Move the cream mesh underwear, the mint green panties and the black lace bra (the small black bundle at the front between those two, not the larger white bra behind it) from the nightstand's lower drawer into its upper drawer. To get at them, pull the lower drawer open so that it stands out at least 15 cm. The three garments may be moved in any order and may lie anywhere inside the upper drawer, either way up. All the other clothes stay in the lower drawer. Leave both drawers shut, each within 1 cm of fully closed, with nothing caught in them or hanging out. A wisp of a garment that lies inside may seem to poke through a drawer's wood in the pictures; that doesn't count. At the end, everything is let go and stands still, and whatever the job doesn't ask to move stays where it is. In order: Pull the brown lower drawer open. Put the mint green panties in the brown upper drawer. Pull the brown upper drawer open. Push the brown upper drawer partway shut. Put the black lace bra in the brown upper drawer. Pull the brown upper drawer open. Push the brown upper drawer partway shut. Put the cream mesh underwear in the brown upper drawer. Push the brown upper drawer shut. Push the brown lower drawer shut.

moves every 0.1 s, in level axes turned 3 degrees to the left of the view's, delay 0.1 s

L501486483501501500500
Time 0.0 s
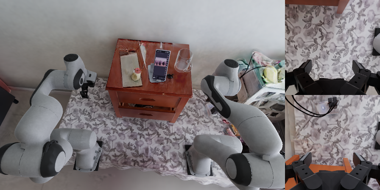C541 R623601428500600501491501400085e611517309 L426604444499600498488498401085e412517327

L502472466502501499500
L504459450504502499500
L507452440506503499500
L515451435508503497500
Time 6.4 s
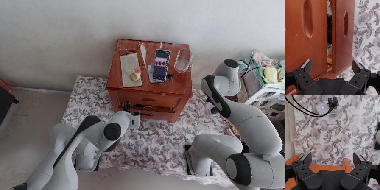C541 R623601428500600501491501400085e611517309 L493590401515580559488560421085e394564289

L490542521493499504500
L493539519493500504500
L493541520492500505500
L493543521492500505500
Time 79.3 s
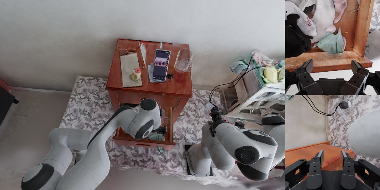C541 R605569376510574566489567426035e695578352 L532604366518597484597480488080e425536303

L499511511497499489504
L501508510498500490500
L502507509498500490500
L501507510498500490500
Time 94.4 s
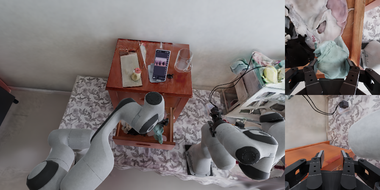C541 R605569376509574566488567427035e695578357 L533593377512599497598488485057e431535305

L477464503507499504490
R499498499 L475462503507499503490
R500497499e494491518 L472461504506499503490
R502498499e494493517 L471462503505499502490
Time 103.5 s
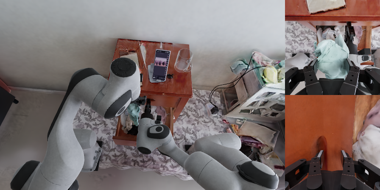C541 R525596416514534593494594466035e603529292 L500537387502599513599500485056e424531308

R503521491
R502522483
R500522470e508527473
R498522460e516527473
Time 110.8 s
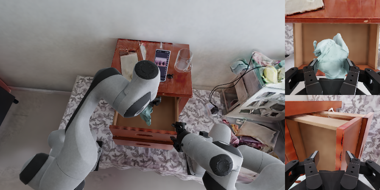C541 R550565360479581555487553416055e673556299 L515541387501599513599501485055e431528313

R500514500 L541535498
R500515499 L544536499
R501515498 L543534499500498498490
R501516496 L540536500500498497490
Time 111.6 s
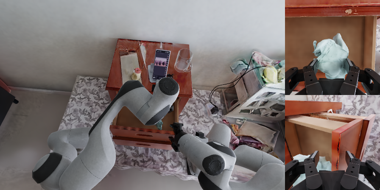C541 R550572361481581556489555417055e673556299 L532562386499599514599504484055e438531312

R502515494499500503500 L517531502499499496490
R502511494499500504500 L513535503500499497490
R502506494499501504500 L510537503501499497490
R502503495498501504481e510507508 L501534504501499497490
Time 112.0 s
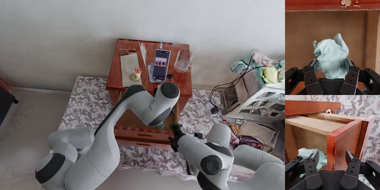C541 R550576361481581556489555417055e674557300 L535573387499599513599503484055e439532311

R502502496498501504481e509505508 L491529503501500497490
R502502496498500503485 L484529499
R503501498499500503494 L482531496499501497490
R503500500 L484525497500501496490
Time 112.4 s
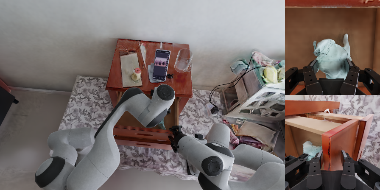C541 R550576360480581555488554417036e675558301 L531580390498599514599504486055e438534309

R503500500 L486520499500501496490
R503500500 L488518499500501496490
R502500500 L487520499500501497490
L491519498
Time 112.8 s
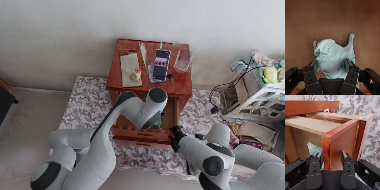C541 R550576360479581555487554417036e676559301 L526585390500599514599502486055e435536305

L494516498
L496514498500501500530
L497513498500501500530
L497513497499501500530
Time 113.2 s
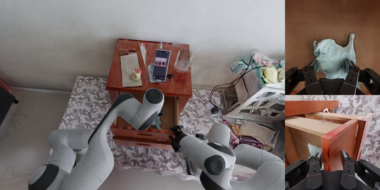C541 R550577360478581554487553416036e677559302 L525586390502599514599500486060e433537304

L499512497499501500521
L504506496500501499512
L507500497
L507497498
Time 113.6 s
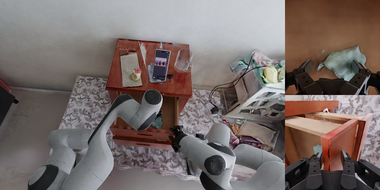C541 R550577360478581554487553416036e677559302 L523590390500599513599502485085e432538303

L505496499
L503497500
L502497500
L502498500
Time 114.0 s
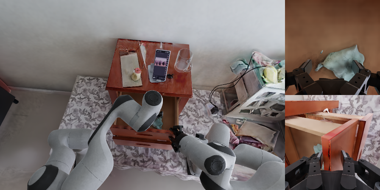C541 R550577360478581555487553416036e677559302 L524590390502599514599500485085e432538303

L501498500
L501498500
L500483498
L499469496
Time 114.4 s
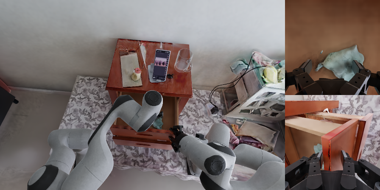C541 R550577360478581555487553416036e677559302 L524589390502599514599500485085e432538303

Re500494505 L497464495
Re501494505 L494458494
L491459494499499503500
L491462494499498504500
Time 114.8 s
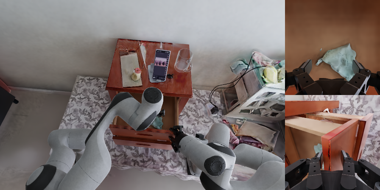C541 R550577360478581555487554417036e677559302 L525579388505599515599497483085e431537304

L492473496499498504500
L492478498499498504500
L492481499498498504500
L492481499498498504500
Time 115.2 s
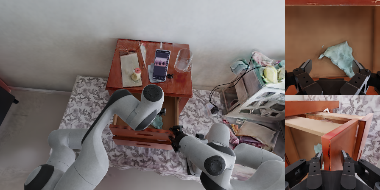C541 R550577360478581555487553416036e677558303 L525571387505599516599497483085e431536304

L493482500498498504500
L493485500498498504500
L493487500498498504500
L493488500497498503500
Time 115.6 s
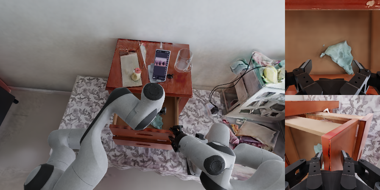C541 R550577360479581555487553416036e677558303 L525566386505599516599498483085e431536305

Re501497504 L493490501497498503500
Re501497505 L493491501497498503500
L493491501498498504500
L493493501498498504500
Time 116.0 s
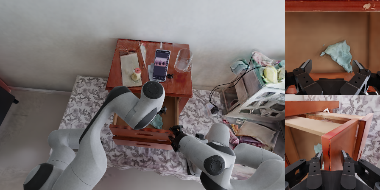C541 R550577360479581555487553416036e678558304 L525563386506599516599497483085e431535305

L493494501498498504500
L493496501498498504500
L492497502497498504500
L492498502497498504500
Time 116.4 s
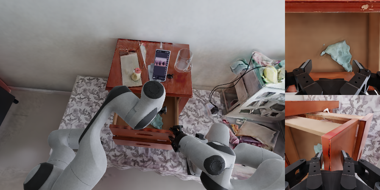C541 R550577360478581555487553416036e678557305 L525562385505599516599498483085e431535306

L493498502497498504500
L495498502498498503500
L497498501
hold
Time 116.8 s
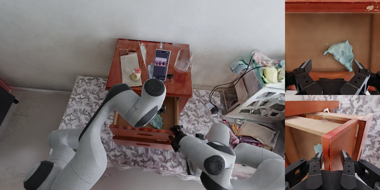C541 R550576360478581555487553416036e678557305 L523562386502599514599500485085e432533307

hold
hold
hold
hold
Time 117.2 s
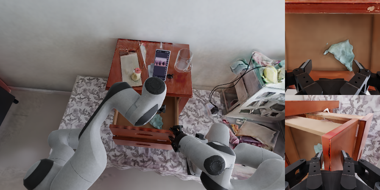C541 R550576360478581555487553416036e678557305 L523562386501599513599501485085e432532308

L488499496501500500485
L476498491501500500485
R503501514 L465496488501500499475
R505501528 L458496486501500499485
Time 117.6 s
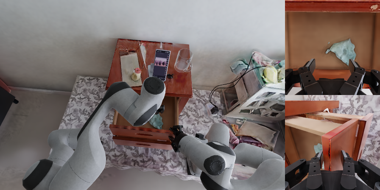C541 R550576361478581555487553416036e678557305 L520561385501599513599501486070e430533307

R507501542 L464500487502501498486
R508501553 L473504488502501499495
R508501552 L481508491502502499500
R509501554 L485509493502502499500
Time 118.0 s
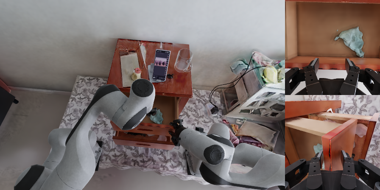C541 R552576369478582553486551415036e678556305 L512558381501599512599501487056e424535304

R509501554 L486509493
R508501551502499498500 L486508493
R508501552502499498500 L484510491
R508501553 L483512488501502500500
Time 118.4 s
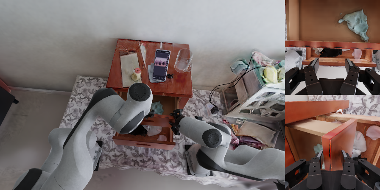C541 R554577383478582553485551416036e675554303 L509560379501599513599501487056e422537301

R507501541 L486511490
R506501536 L488521492501502501500
R505501531 L490530494501502503500
R504501523 L493542497501502505500
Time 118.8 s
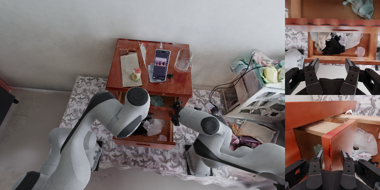C541 R555577394479582554485552416036e671550302 L506562376499599513599503487056e420540299

R503501517 L497550500501502506500
R502504506502499499517 L501554503501501507500
R501507498502499499517 L504555506502501506500
R501507496502499498513 L505543508502501504500
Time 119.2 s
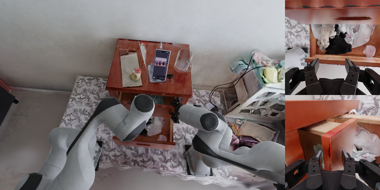C541 R555577397478582554485552416044e670548302 L504575374489599511598512487056e420542298

R501497494502499499507 L507543509501500504500
R501486492 L508544510501500506500
R501478491 L509547510501500507500
R513478487501501497500 L510552510500500509500
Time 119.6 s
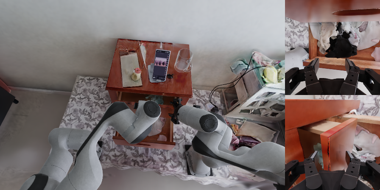C541 R555576396478581555486553416056e670548301 L504587375480597512597522487056e424543297

R527483484501502494500 L510553510499500509500
R537488481501503493500 L510554510499499510500
R532492484501502494500 L509541509499499506500
R538494483502502493500 L509526506
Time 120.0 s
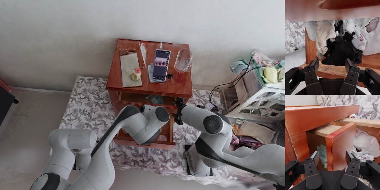C541 R559571393482581556485554417056e671551300 L505601377467593513593535488056e431544297

R544496482503503492500 L509512504
R546497482503503491500 L509505502499500496500
R550496481504503491500 L509504502499500496500
R551496481504503491500 L508504502499500496500
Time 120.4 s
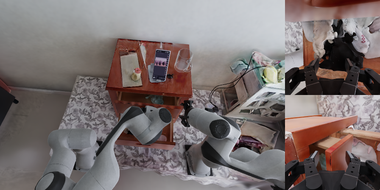C541 R570570390490581557485555418056e674560298 L506605378464592512592537488056e434545298

R549497482504503491500 L506504502499500497500
R537498486503502493500e513535500 L503504502
R533498487503502494500e513529504 L501503502
R529500488502501494500 L499503501
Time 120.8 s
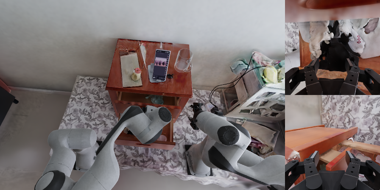C541 R581568386497580560485559420056e677569297 L508605378467594511593535487056e434544299

R526500488501501494500 L498503501
R524500489501501495500 L498502501
R522500490501501495500e512516511 L499501501
R520500491502501495500e513513514
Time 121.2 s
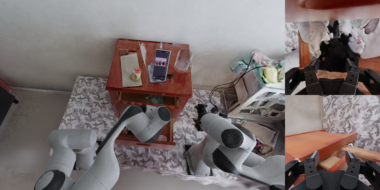C541 R587568384501580560486560421056e680573299 L508606378467594511593534488056e434543299

R518500491501501496500
R515500491501501497500
R515500492e511509516
R516500492501502497500e511509517
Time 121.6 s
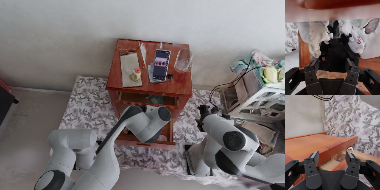C541 R590568383503579561488561422056e683575303 L508606378467594511593534488056e434543299

R514500492
R510501493
R509501494e506506508
R509501495e504506504
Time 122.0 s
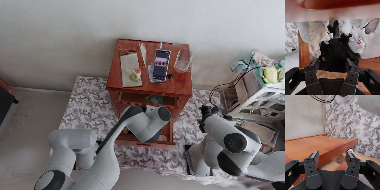C541 R591568382505578562489562422056e686575307 L508606378467594511593534488056e434543299

R509501496
R508501496
R506501496
R504501497
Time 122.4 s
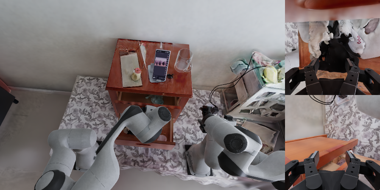C541 R593568382506579562488562422056e686575308 L508606378467594511593534488056e434543299

R502500498
hold
hold
hold
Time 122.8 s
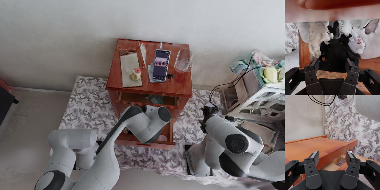C541 R594568381506578562488562422056e686576308 L508606378467594511593534488056e434544299

hold
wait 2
L500509502503501500500
L501518505506502500500
L501523505506502500500
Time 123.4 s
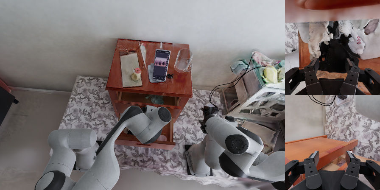C541 R594568381506578562488562423056e686576308 L508606379467594513593535488056e434544298

L499524503505502499500
L498521502503501499500
L498519501
L498517500
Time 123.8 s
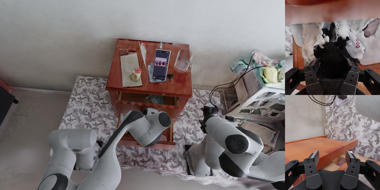C541 R594568381506578562488562423056e686576308 L508613380467593517593536488056e434547296

L499517499
L499513499
L499510499
L500507499500500499460
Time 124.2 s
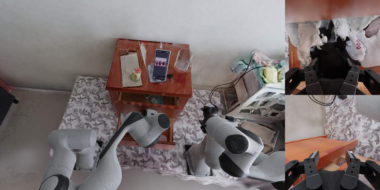C541 R594568381506578562488562423056e686576308 L508616380467593518593536488056e435548296

L500506498500500499460
L500505498499500499460
L500506498499500499460
L500508497499500499468
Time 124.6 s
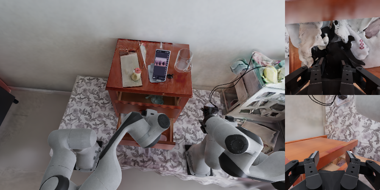C541 R594568381506578562488562423056e686576308 L508616380467592519593535488031e435549295

L500509496498501499471
L500509496498501499471
L500509496498500499471
L500509496
L500509496
L500509496
L500509496
L503502493
L506495491
L512490486497500497490
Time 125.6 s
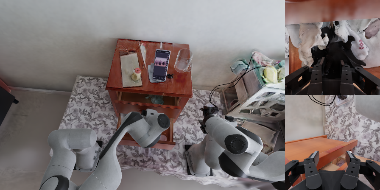C541 R593568381506578562488562422056e686576308 L508615381467593519593535489029e434549295

L518485482496500494490
L524484478494500491490
L524484477494499490490
L522485479494499490490
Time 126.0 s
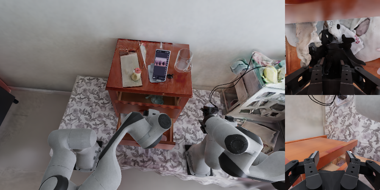C541 R593568381506578562488562422056e686576308 L513612378473595518595530486028e434549295

L515489483495498493490
L512490486495498493490
L511492487495498494490
L512492488495498494490
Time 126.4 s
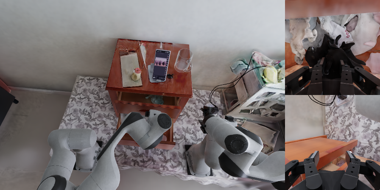C541 R593568381506578562488562422056e686576308 L518610375480597515596523485028e433548295

L512492488496498494490
L512492488496498494490
L511492488496498494490
L510492489496499495490
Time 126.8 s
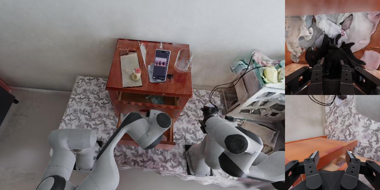C541 R593568381506578562488562422056e686576308 L520609373484598514597518485028e433548295

L509493490496499495490
L507494491496498496490
L505495492496498497490
L504496493496498498490
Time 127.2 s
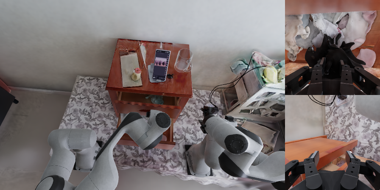C541 R593568381506578562488562422056e686576308 L522608372487598513598515485028e432548295

L503496493497499498490
L503496493497499498490
L503496493497499499490
L502497495497499499490
L501499497
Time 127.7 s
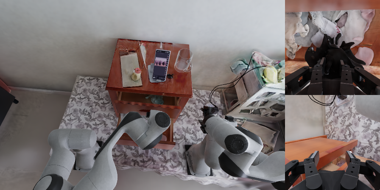C541 R593568381506578562488562422056e686576308 L522607371488599511598513486028e431546296

hold
hold
hold
hold
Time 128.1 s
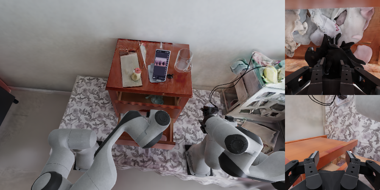C541 R593568381506578562488562422056e686576308 L523607370489599508598512486028e431544298

hold
L497485502
L494470503
Re506498514 L493464503
Re508496519 L489458501
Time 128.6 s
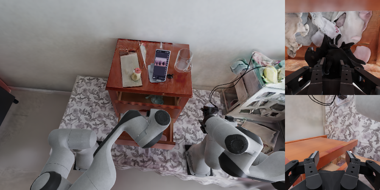C541 R593568381506578562488562422056e686576308 L523603371490599510598511486028e430543298

L486456499
L485459498
R502501501e511493528 L480460500499500501490
R504500502e511493529 L475461502500501500490
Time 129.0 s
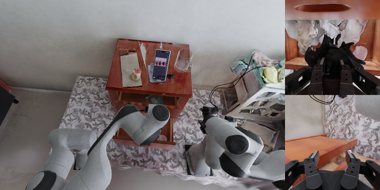C541 R593568381505578562489562422056e688576311 L520590372491599511599511486028e428542299

R503500501 L471460503500501499490
L476471501
L475471501500502499490
Re504496515 L473470503
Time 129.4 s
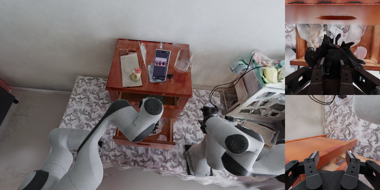C541 R593568381505579561489562422056e690574318 L515579374494599511599507488028e424540300

R502499501e504497516 L469465505501503499490
L474471503
R487502503499498503500 L476468503501503499490
R475503507498497505500 L476466503
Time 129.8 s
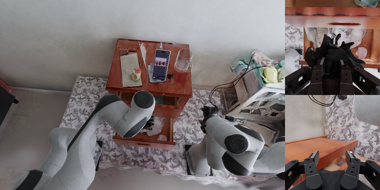C541 R593568381506578562488562422056e691573321 L509570377497599511599504487028e420539300

R464503511498496506500e498476516 L475460505502502500490
R467502510499496505500e498478515 L479468502
R464503510499496505500 L481465503501502500490
R461503510499495507500 L482463504
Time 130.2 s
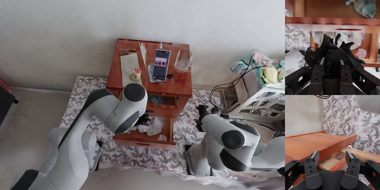C541 R587569383501580560487560421056e691568324 L503560380500599513599502488027e419538301

R457503512499495508500 L481458506500503500490
R466503510499496506500 L485465505
R465504510499496506500 L486464506
R462503510499495507500 L486462507499503501490
